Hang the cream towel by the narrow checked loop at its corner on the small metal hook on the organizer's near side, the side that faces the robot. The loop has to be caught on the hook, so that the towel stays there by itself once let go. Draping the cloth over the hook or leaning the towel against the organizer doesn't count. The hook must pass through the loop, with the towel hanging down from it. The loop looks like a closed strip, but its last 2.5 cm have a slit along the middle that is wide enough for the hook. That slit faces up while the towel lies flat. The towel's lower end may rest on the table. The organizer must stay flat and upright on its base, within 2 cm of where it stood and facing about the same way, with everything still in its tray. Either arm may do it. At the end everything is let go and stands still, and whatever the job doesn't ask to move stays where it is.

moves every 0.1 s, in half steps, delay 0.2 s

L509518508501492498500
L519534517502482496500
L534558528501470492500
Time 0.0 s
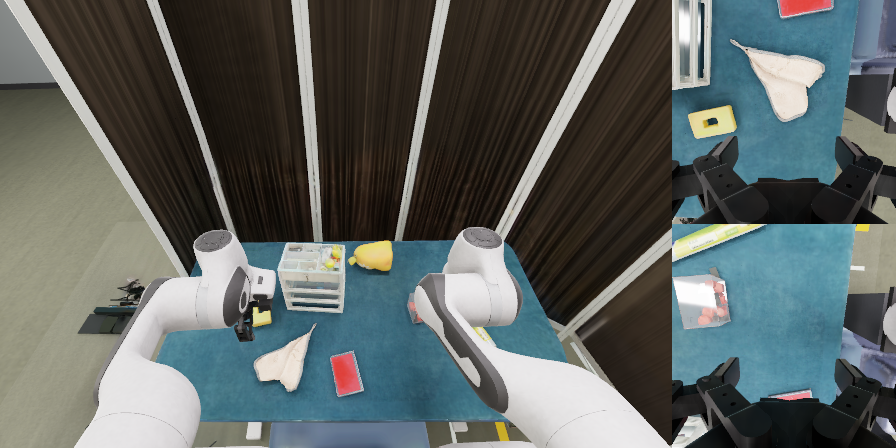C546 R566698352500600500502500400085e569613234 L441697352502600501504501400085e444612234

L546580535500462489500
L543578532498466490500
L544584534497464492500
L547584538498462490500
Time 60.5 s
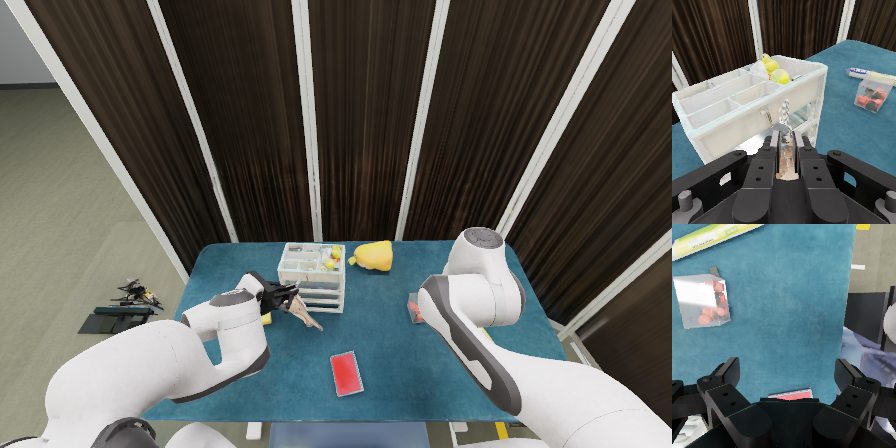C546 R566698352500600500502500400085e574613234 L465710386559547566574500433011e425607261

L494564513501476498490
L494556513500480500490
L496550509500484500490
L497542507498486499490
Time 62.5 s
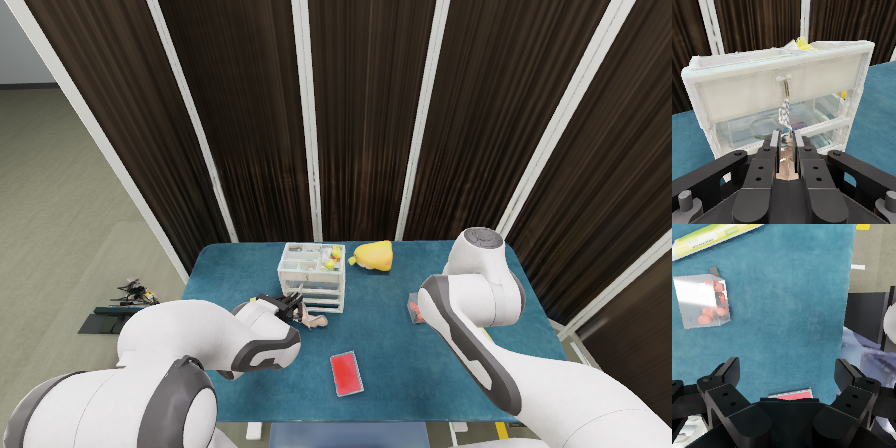C546 R566698352500600500502500400085e574613234 L465725389541541581589500455011e435605276

hold
hold
hold
hold
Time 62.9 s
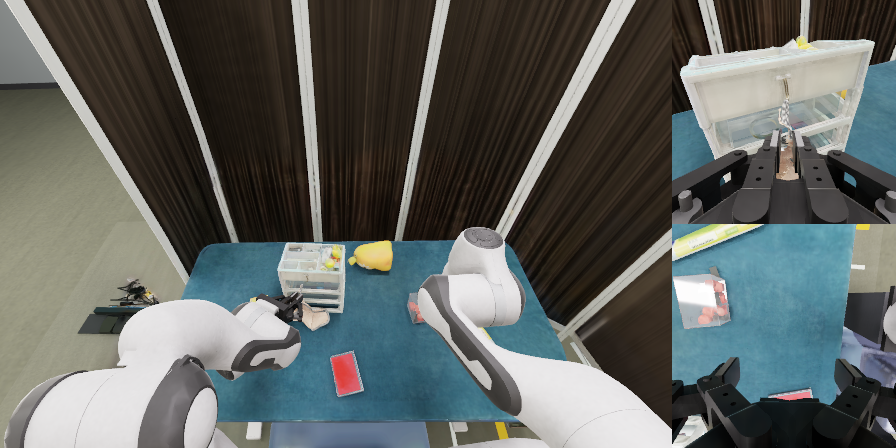C546 R566698352500600500502500400085e574613234 L465725389541541581589500455011e435605276

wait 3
L506496511
L513496521
L511498520
L511502520
L509508519
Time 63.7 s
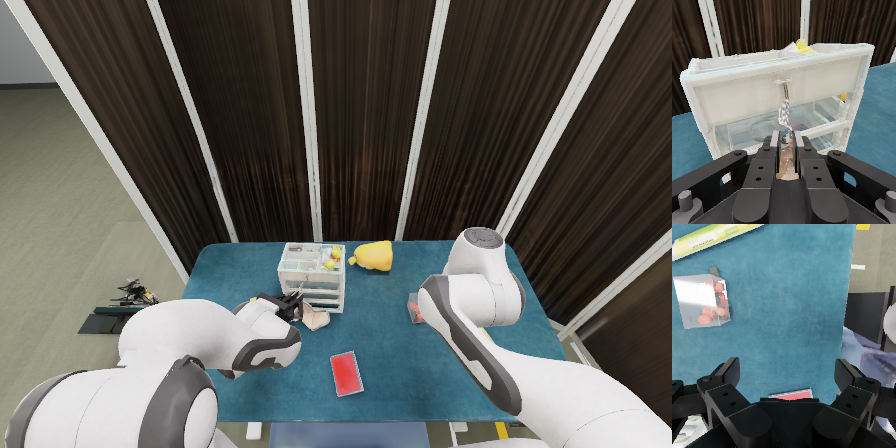C546 R566698352500600500502500400085e574613234 L466724391541540582589500455011e435605276

L511512520
L513514521
L513516521
L511518520
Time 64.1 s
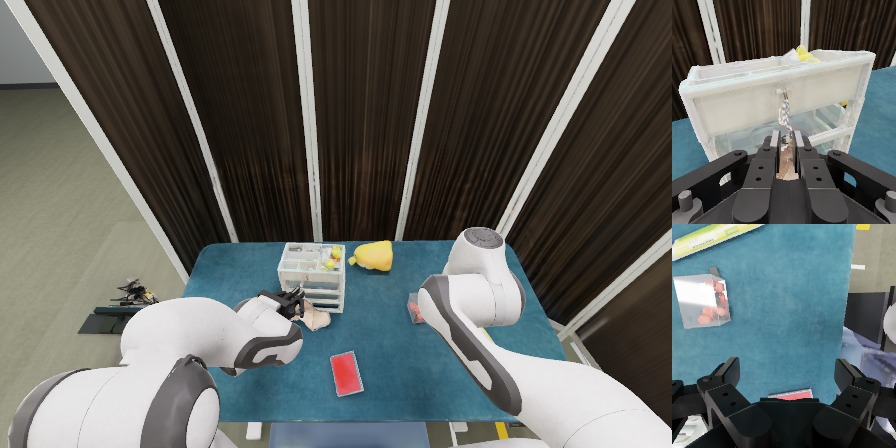C546 R566698352500600500502500400085e574613234 L466723392541539582589501455011e436605277

L510522517
L507524514
L506526511
L507526509
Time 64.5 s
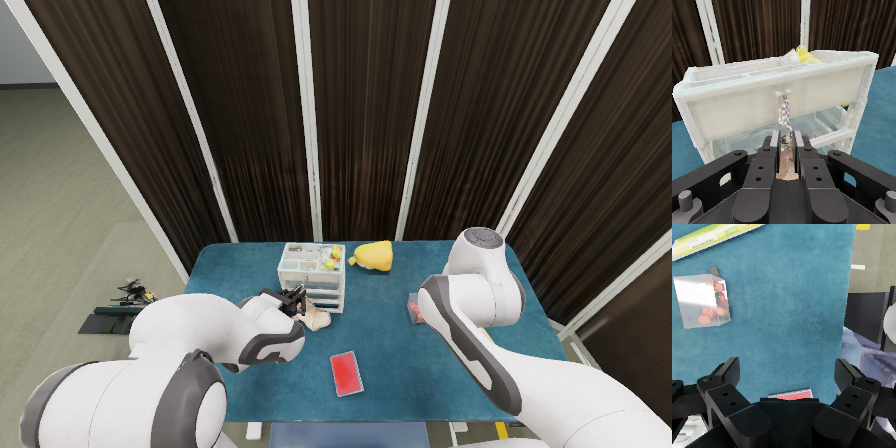C546 R566698352500600500502500400085e574613234 L467724394541539582589501455011e437605279

L505524509
L505524509
L505520509
L505516509
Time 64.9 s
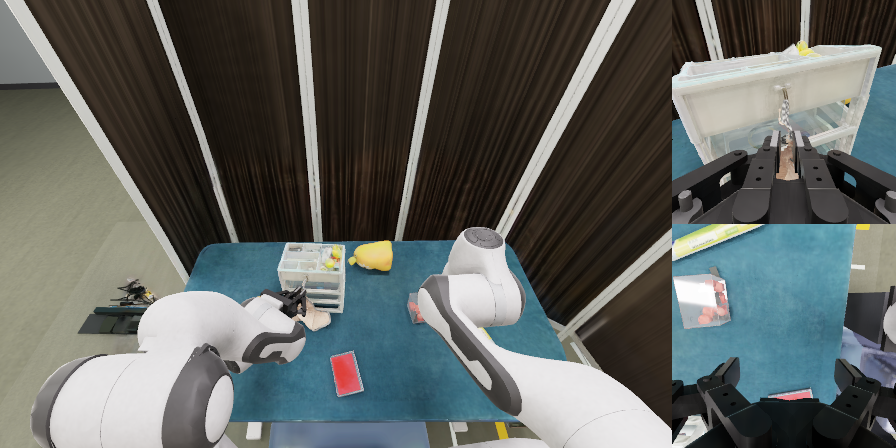C546 R566698352500600500502500400085e574613234 L467726394541540582589501455011e439606281

L506514507
L506512507
L506512507
L506512507
